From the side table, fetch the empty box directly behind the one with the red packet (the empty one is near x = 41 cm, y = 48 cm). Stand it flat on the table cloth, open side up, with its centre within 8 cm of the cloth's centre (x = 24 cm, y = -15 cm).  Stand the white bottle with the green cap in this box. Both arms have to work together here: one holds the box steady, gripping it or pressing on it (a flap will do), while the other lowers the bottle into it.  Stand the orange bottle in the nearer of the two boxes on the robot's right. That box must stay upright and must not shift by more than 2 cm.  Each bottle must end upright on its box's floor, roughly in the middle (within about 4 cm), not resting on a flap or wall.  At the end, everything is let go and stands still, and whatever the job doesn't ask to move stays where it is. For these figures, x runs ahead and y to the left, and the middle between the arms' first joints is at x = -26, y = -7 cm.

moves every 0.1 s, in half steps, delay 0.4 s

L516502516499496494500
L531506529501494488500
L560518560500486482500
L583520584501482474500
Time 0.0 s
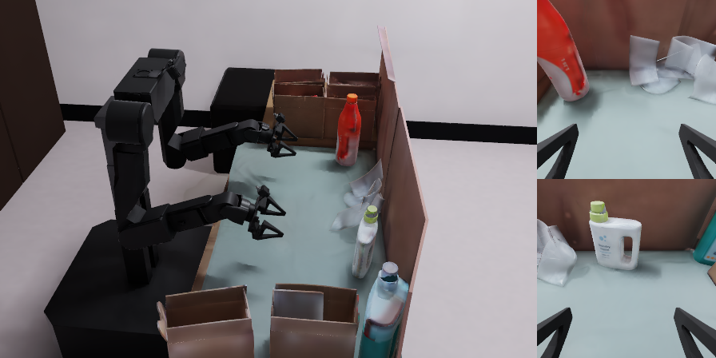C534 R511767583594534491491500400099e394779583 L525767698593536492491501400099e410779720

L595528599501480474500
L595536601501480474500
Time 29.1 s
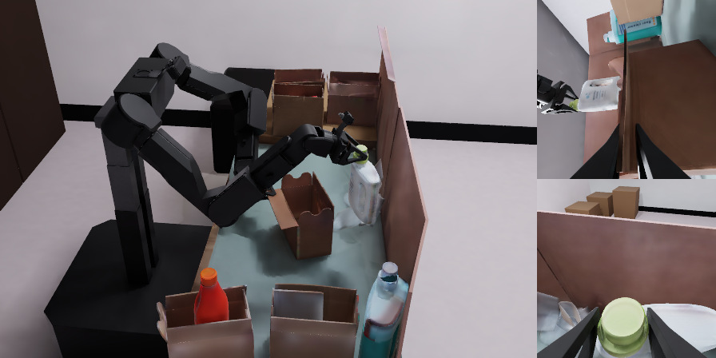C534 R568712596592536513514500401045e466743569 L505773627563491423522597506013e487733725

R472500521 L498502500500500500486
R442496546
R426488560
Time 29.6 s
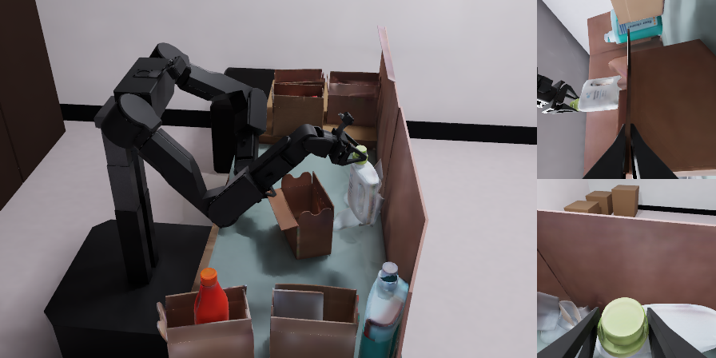C534 R566713596592537513513501401045e465745569 L505773627562491422522597506002e487733725

R393476597501492490490
R393480591501494492490
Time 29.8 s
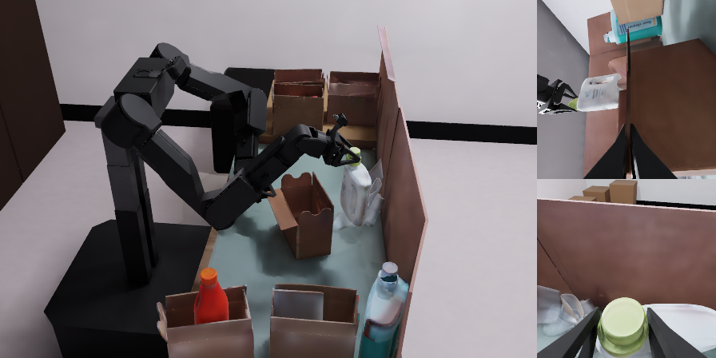C534 R560715598592539510511500401045e463748570 L504773627562491422522597506002e486733726

R398492583501496494490
R404500582501494494490
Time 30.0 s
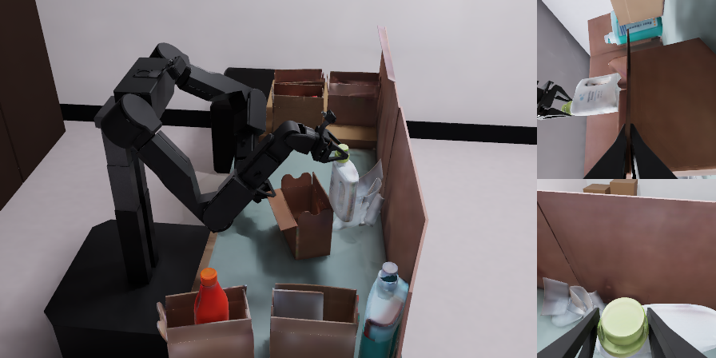C534 R551714606591539511512499401045e460752573 L504773627562490422522597505002e486734726

R435530557504494496490
R467556534504494498490
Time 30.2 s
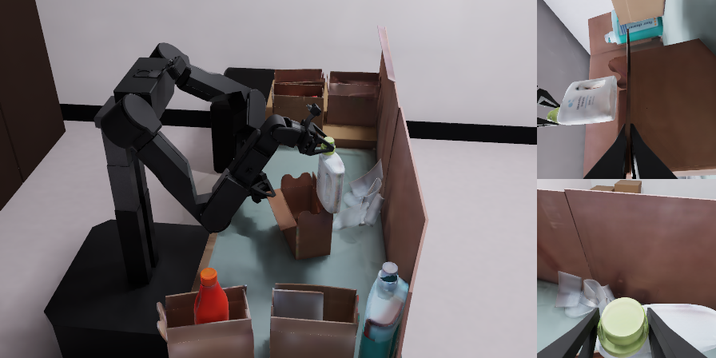C534 R541714614592539512513499401045e458756577 L504773627562490422522597505002e485734726

R487576509
R494580503
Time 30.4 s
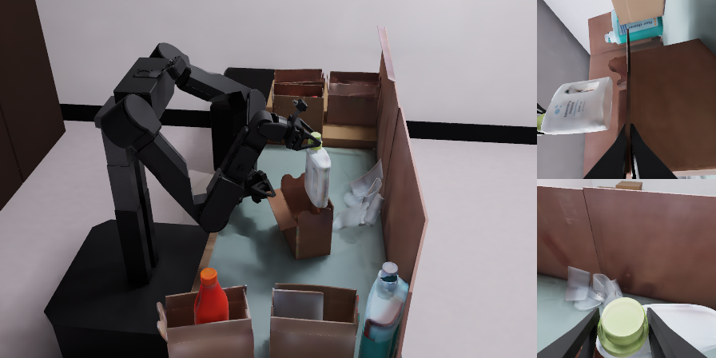C534 R533714620592537511513498401045e455759581 L504773627562490422522597505002e485734726

R498592502
R498610498
